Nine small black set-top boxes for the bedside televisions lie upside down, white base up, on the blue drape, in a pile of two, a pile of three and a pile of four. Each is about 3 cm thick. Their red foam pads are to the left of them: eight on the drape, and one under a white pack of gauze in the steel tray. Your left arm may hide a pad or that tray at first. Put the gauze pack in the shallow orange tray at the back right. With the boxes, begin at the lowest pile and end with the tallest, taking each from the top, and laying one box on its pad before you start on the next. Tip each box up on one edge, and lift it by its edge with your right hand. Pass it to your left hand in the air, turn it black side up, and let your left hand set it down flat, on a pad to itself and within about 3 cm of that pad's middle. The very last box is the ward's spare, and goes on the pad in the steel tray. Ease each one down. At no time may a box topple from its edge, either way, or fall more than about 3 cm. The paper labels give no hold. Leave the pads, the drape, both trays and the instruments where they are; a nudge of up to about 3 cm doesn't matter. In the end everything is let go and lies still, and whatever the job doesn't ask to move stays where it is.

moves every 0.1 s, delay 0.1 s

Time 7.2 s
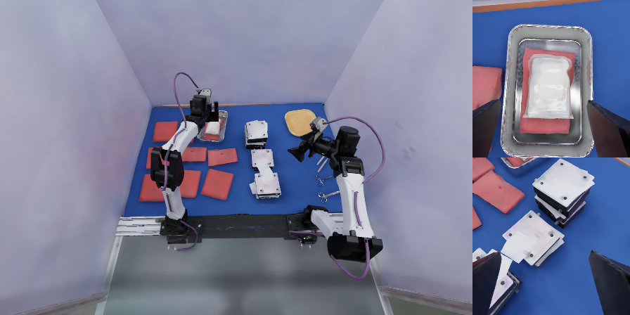C562 R564668360430532564568502573087 L464695425507553585600500492086

L502498500
hold
hold
hold
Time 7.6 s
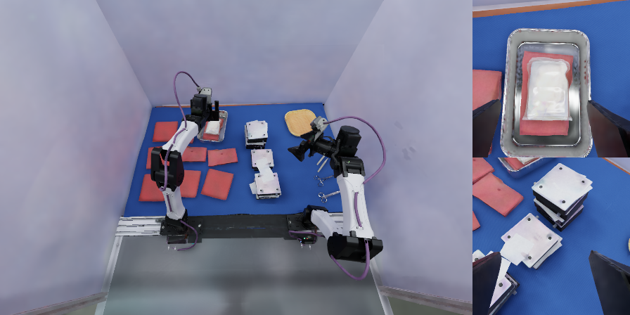C562 R564667360430531564568501573087 L464694425507552585600500491086

hold
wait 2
L501515505495500501500
L502529511491500501500
L503537514489501501500
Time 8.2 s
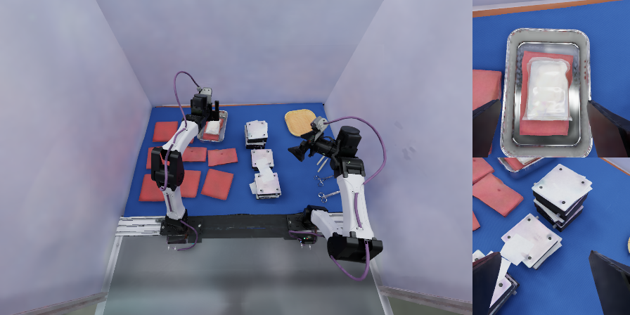C562 R564666360430531565568500573087 L465695426507553585600500491086

L502546513486501502500
L501548510484501502500
L501543512485501501500
L500543509487501501500
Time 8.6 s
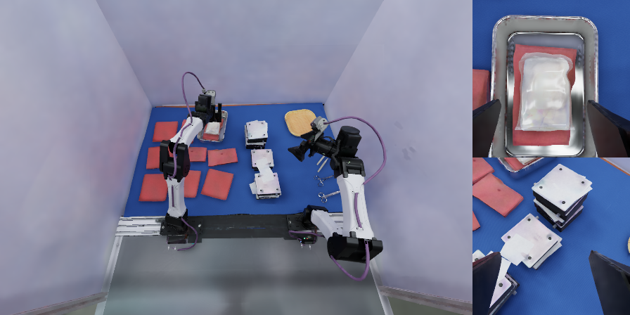C562 R564666360430531565568500573087 L467709431507563577600501490086

L498543504489501500500
L497540500491500500500
L497528501494500500500
L497520502497500500500
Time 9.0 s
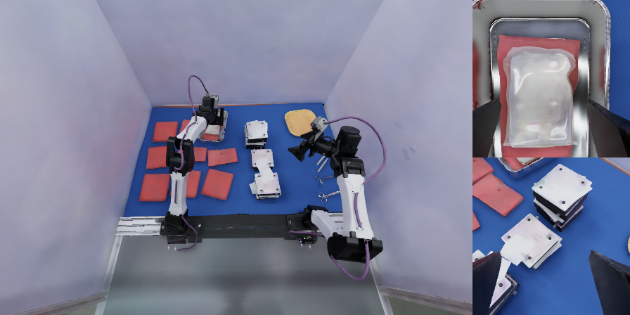C562 R564666360430531565568500573087 L468722433507572570599501488086

L496513503
L496511502
L496512503
L496516502
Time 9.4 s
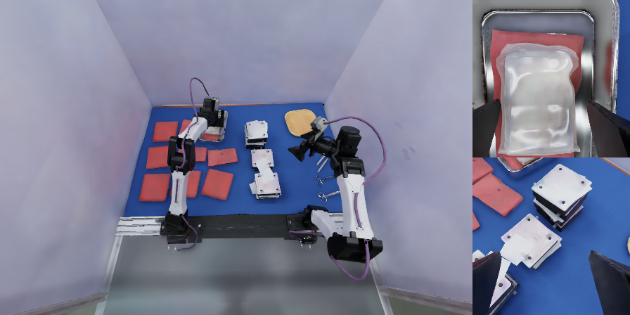C562 R564666360430531565568500573087 L468725433507573568599501488086

L496520500
L495522498
L495519498
L495516499
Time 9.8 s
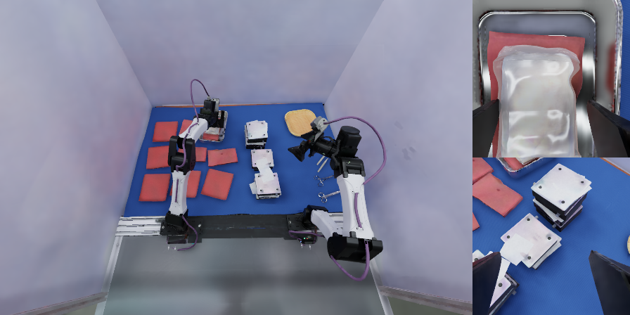C562 R564666360430531565568500573087 L468728434507572569599501488086

L495514500
L495513499
L495513498
L495512498
